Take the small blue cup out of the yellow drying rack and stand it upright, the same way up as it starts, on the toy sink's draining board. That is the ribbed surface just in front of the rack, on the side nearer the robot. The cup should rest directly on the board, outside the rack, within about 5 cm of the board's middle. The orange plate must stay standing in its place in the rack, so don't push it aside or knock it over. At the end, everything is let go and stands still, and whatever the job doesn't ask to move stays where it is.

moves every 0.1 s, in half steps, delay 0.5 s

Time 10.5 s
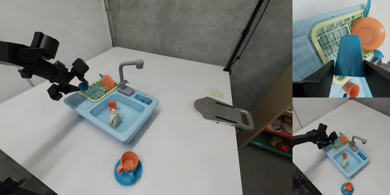C541 R429581362531577556556438555036

R491508482470426421500
R492510485470428421500
R495512490473436426500
R496514492473442433500
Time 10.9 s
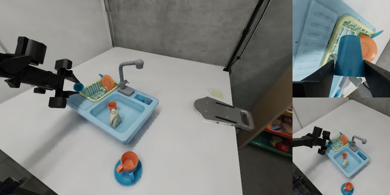C541 R426581357534572561485440579036

R496510499480458450500
R498510499486470464500
R500506500493486483500
R503502499498496493500
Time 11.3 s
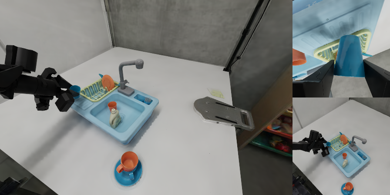C541 R424583354537564567420485558036

hold
hold
hold
hold
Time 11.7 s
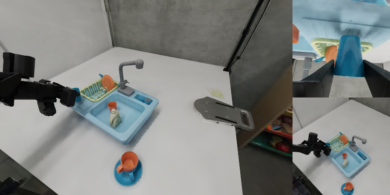C541 R424584353538562569410507543036

R499504502
R501510504
R503514503
R501512503
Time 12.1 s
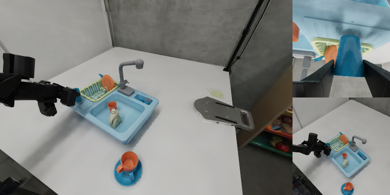C541 R424584353538562569410507543036

R502508501
R500506500
hold
hold
hold
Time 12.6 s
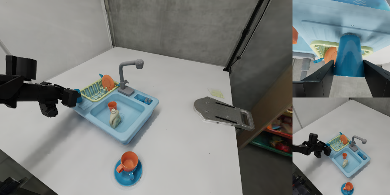C541 R424587354538562569410507543036

hold
R500502500500500500514
R500500500500500500510
R500500500498500499540
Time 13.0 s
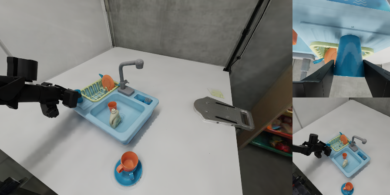C541 R424587354538561569410507543036

R499498502500500500537
R502496501500500500529
R500498500500500500507
hold
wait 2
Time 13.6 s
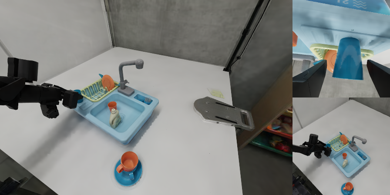C541 R424588354538562569410507543079

hold
hold
R495492494
R492486485
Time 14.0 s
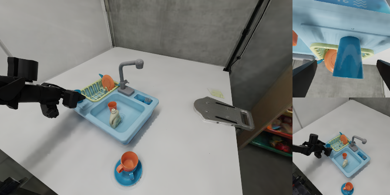C541 R424587354538562569410507543085

R483472467
R475460454
R473450452
R475446452
R482460465
R488474477
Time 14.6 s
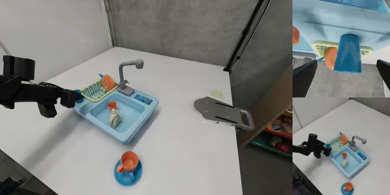C541 R423584351538562569410507543085

R495490490
R499498496
hold
hold
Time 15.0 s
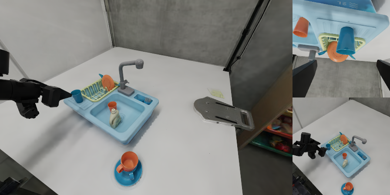C541 R418574342538562569410507543085

hold
hold
hold
hold
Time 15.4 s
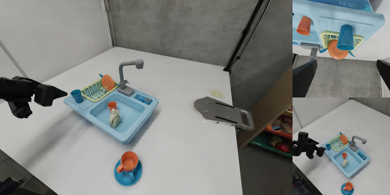C541 R417572341538562569410507543085

hold
hold
hold
hold
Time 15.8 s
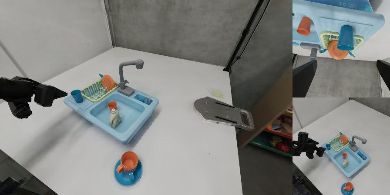C541 R417572341538562569410507543085

hold
hold
hold
hold
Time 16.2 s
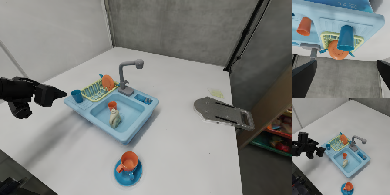C541 R417573341538562569410508543085

done
